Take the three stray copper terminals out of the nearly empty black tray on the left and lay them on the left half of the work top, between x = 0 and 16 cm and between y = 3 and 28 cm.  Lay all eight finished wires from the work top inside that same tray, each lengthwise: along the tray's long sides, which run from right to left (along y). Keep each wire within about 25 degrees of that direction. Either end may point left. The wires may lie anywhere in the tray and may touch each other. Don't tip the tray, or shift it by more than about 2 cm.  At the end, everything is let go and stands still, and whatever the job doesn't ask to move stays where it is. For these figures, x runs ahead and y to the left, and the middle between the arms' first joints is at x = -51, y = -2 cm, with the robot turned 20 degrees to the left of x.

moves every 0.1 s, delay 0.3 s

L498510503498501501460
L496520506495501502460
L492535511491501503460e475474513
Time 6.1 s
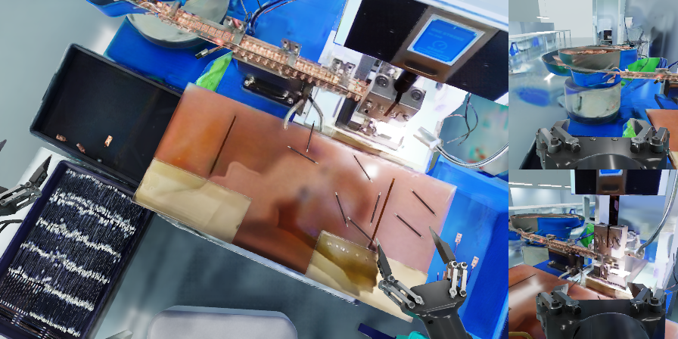C574 R559654268481529594598498520088e561666113 L399658306527527592596501471088e358663152

L490544514489502504468e469466520
L486556516486503506480
L486561518485503506491
L485560519485503506500e483478539
L485560519485503506500e486479543
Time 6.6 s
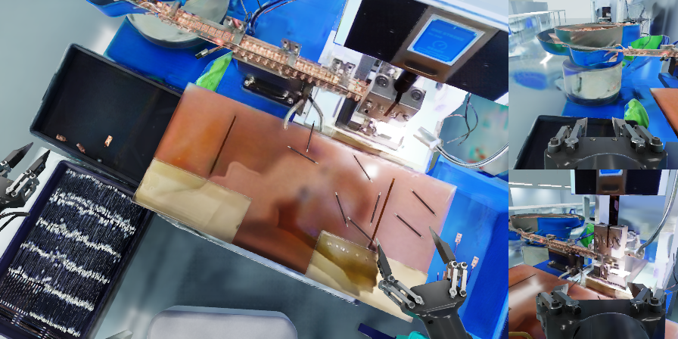C574 R559654268481529594598498520088e561666113 L397674310528540587595502468033e351655158

L483561519485503506500
L485562519484503506500
L487560521485502505500e509501550
L489558523486502505500e512499553
L490560523485503506500
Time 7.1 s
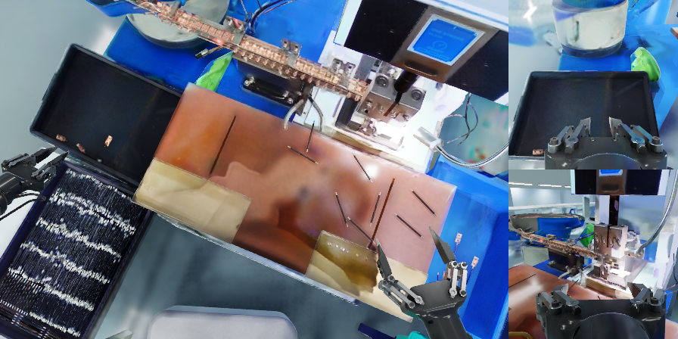C574 R559654268481529594598498520088e561666113 L390705319527564572592503462028e347649178

L494560524484503506500
L497554525489502504500
L497549524493501504500
L499542518496499502500
L502533515
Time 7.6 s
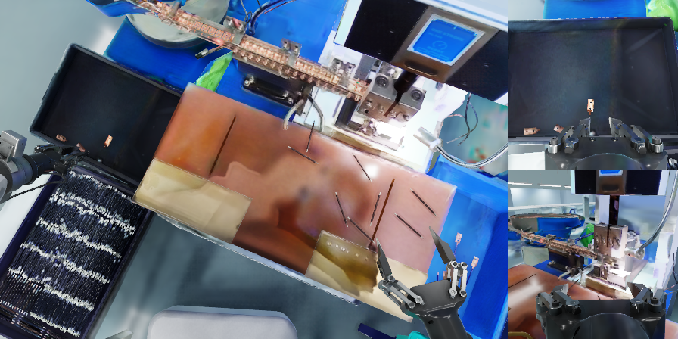C574 R559654268481529594598498520088e561666113 L388735329524582551590502456028e357650203

L500522510
L500515507e511497515
L500506505e505495510
L498502502
hold
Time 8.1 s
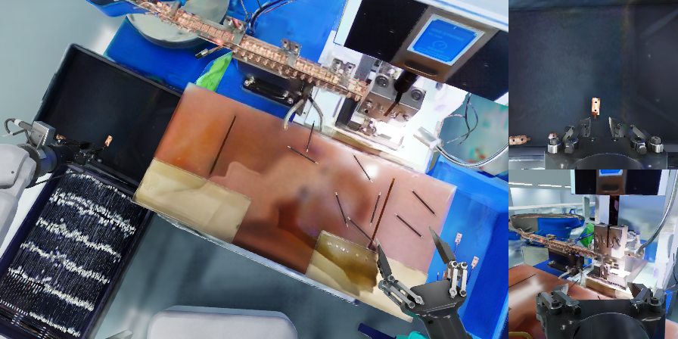C574 R559654268481529594598498520088e561666113 L389752337522585548590502456028e369653217

hold
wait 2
L502502502500503500500
L502504504500505501500
L500504504500504502500
L500504504
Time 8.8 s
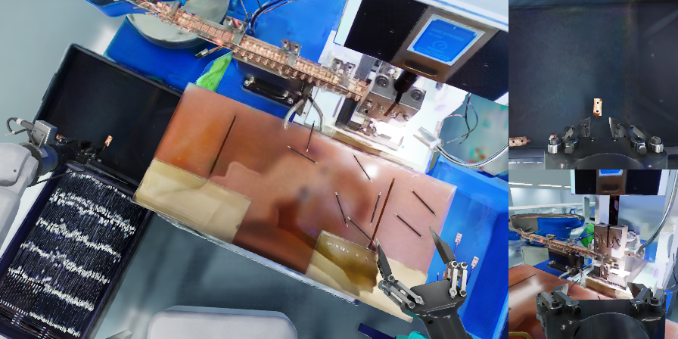C574 R559654268481529594598498520088e561666113 L389753338522585547589502455028e371652219

L501505504
L501504504
L500504504
L500505504
L501505503
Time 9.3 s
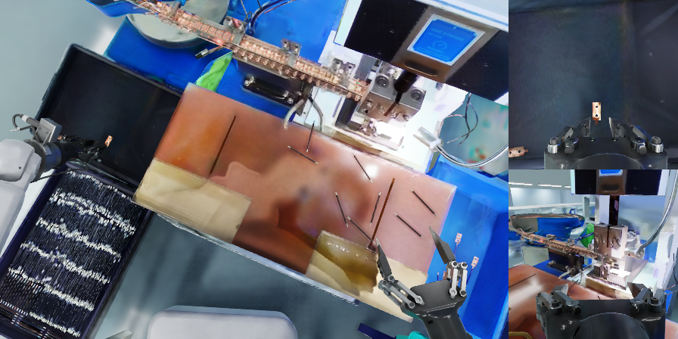C574 R559654268481529594598498520088e561666113 L390755340523585547587503451028e374652223

L501504504
L500504505
L500504504
L500504503
L500505504
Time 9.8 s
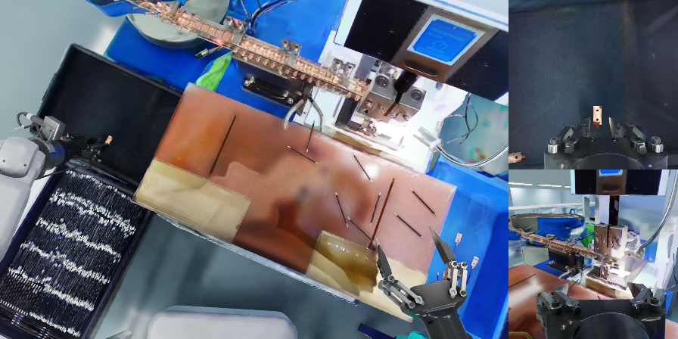C574 R559654268481529594598498520088e561666113 L391757342523585547587503451028e379652226

L501504504
L500504502
L499503500
L499504500
L500504500
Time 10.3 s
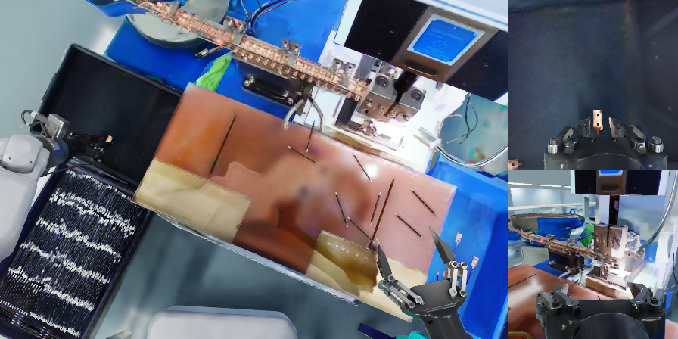C574 R559654268481529594598498520088e561666113 L392759344523585547587503451028e383652229

L500504500
L499504501
L500504501
L500500500
L500500500
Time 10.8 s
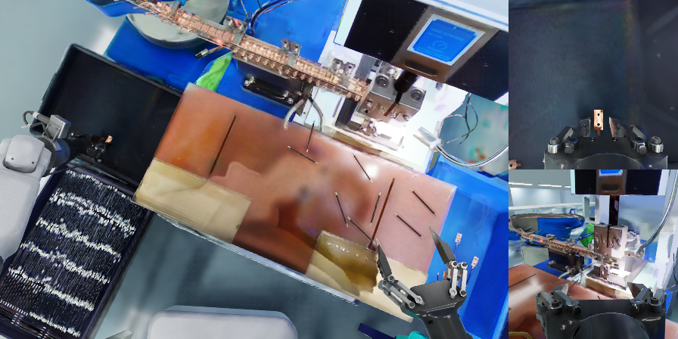C574 R559654268481529594598498520088e561666113 L392761344524585546587503451027e385652231

hold
hold
hold
L500501500
L500502500
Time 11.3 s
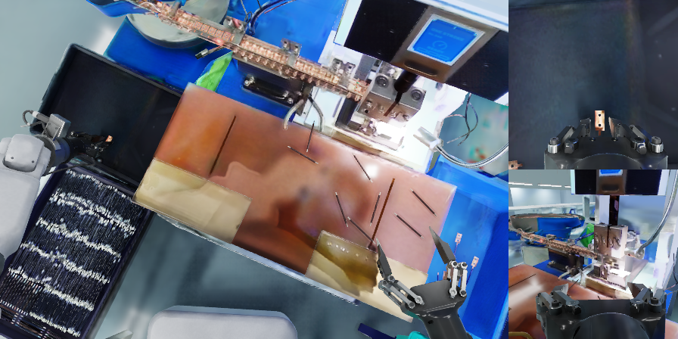C574 R559654268481529594598498520088e561666113 L391761344523585547587503451027e386652231

L500502500
L500502500500500500490
L501503500500500500490
L502503500500500500494
L503502499
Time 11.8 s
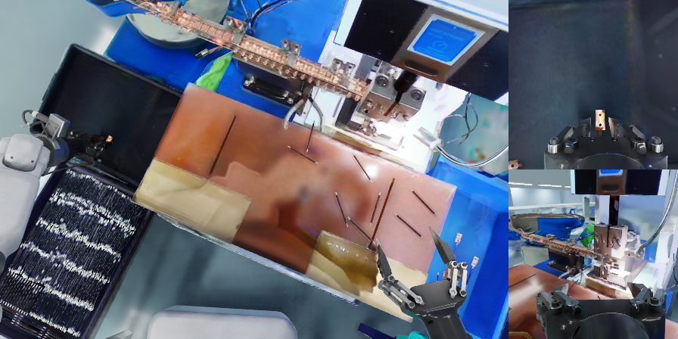C574 R559654268481529594598498520088e561666113 L391761345523585547587503451025e387651232

L503502499
L503502499
L503502499
L503502499
L503502499
L503502499
L504502499500500500493
L504503499500500500493
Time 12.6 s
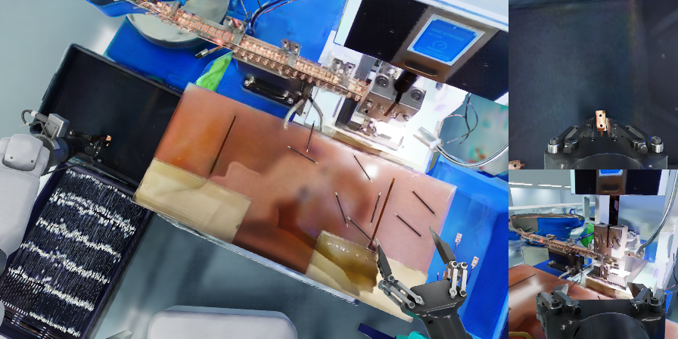C574 R559654268481529594598498520088e561666113 L390761345523585547587503452018e388651232

L504502498500501499495
L504502498
L502502498
L502502499
L502502499
L502502499
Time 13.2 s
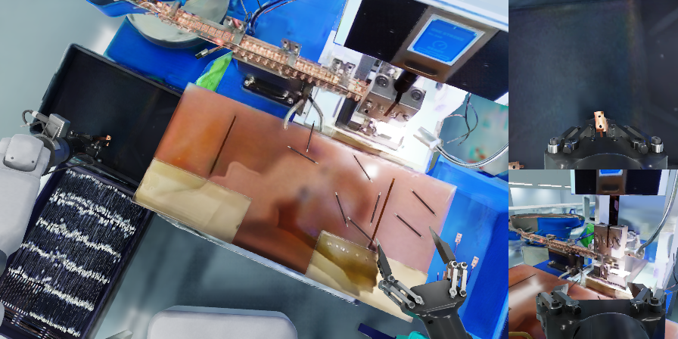C574 R559654268481529594598498520088e561666113 L391761345523585547587504451013e388651232

L502502498
L502502498
L502502499
L502502499
L502502498
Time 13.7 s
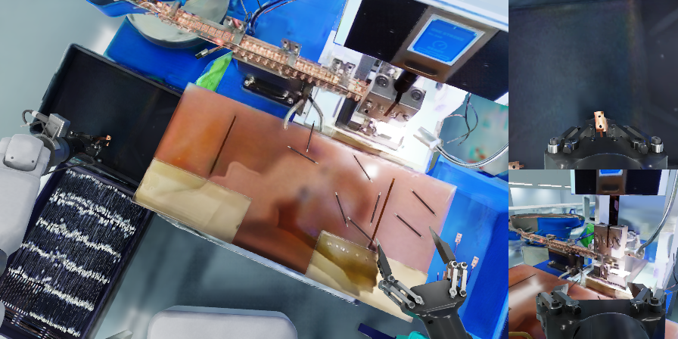C574 R559654268481529594598498520088e561666113 L391761345523585547587504451013e388651232

L502502498
L502502499
L502502499
L502502498
L502502498
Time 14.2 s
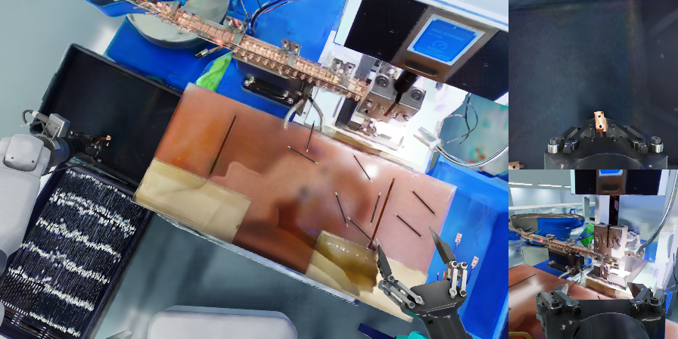C574 R559654268481529594598498520088e561666113 L391761345523585547587504451013e388651232

L502502499
L502502499
L502502498
L502502498
L502502499
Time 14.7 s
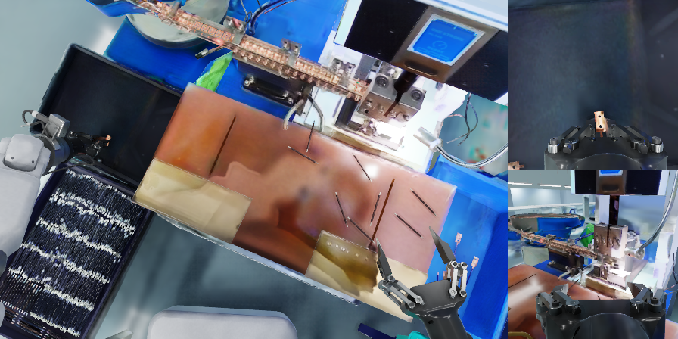C574 R559654268481529594598498520088e561666113 L391761345523585547587503451013e388651232

L502502499
L502502498
L502502498
L502502499
L502502499
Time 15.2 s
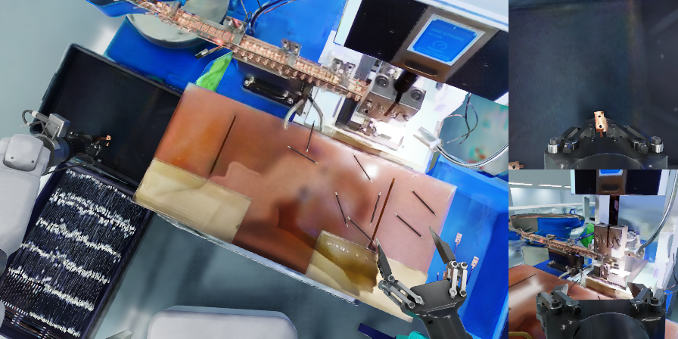C574 R559654268481529594598498520088e561666113 L391761345523585547587503451013e388651232

L502502498
L502502498
L502502499
L502502499
L502502498
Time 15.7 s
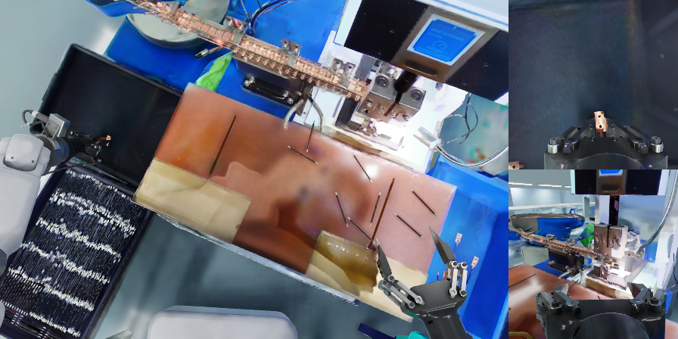C574 R559654268481529594598498520088e561666113 L391761345523585547587504451013e388651232

L502502498
L502502499
L502502499
L502502498
L502502498
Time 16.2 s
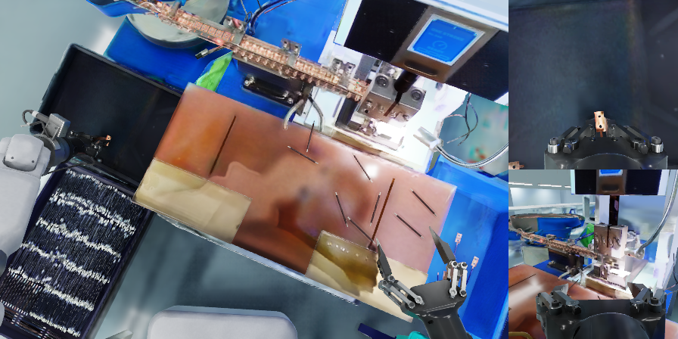C574 R559654268481529594598498520088e561666113 L391761345523585547587504451013e388651232

L502502499
L502502499
L502502498
L502502498
L502502499
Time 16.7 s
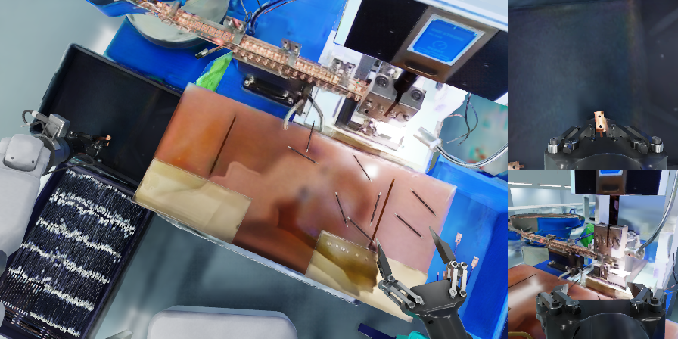C574 R559654268481529594598498520088e561666113 L391761345523585547587503451013e388651232

L502502499
L502502498
L502502498
L502502499
L502502499
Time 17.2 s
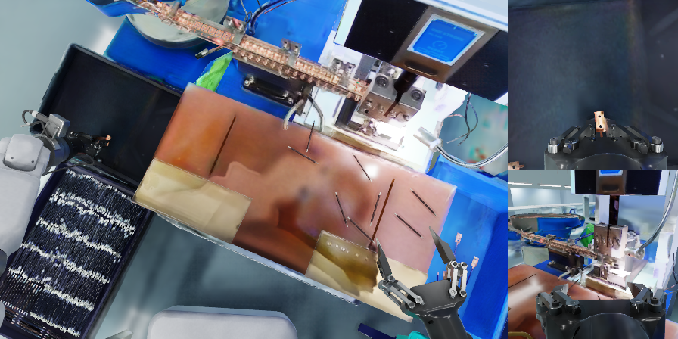C574 R559654268481529594598498520088e561666113 L391761345523585547587503451013e388651232

L502502498
L502502498
L502502499
L502502499
L502502498
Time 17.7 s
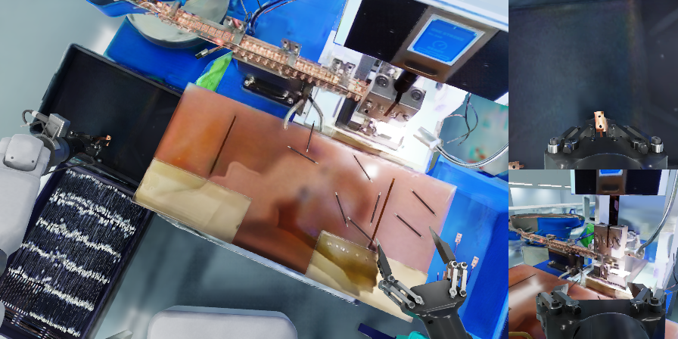C574 R559654268481529594598498520088e561666113 L391761345523585547587504451013e388651232

L502502498
L502491499
L503480499
L503460502
L506448502501499500500
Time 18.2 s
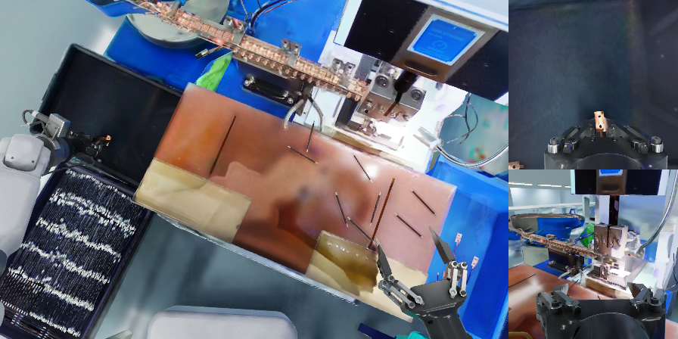C574 R559654268481529594598498520088e561666113 L392761344523586546587503451013e384651231

L513436501500497500500
L518431498499496500500
L521428498499495500500
L513428490496494503500e470388518
L512425483494493504500e483384516
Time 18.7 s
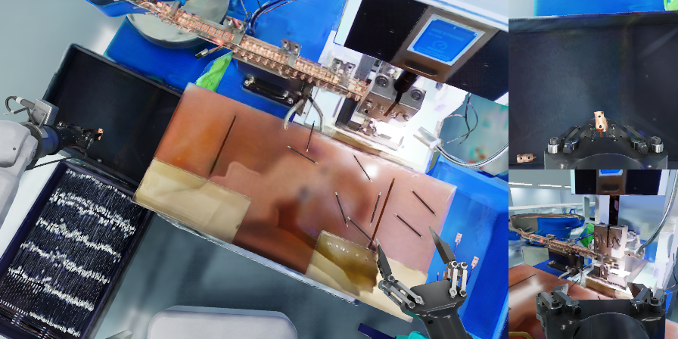C574 R559654268481529594598498520088e561666113 L394739344521586546590502456013e371644225

L510422481494492504500e495385512
L513421482495492504500e507392508
L516424486497492504500e517406504
L530435491498494504500
L539445493497495503500
